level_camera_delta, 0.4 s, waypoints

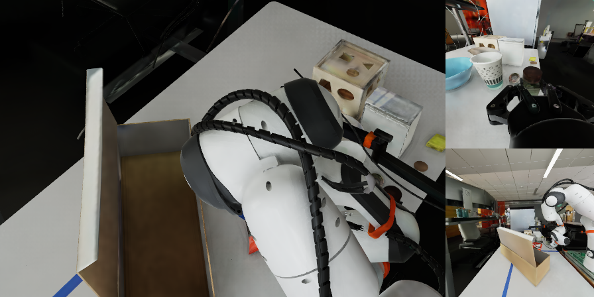R 375 1058 752, 44 31 84, 89 -1 -46, 45. Camera 1132, 0 76 65, 100 0 0

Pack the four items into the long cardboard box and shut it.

R497485497500500500485
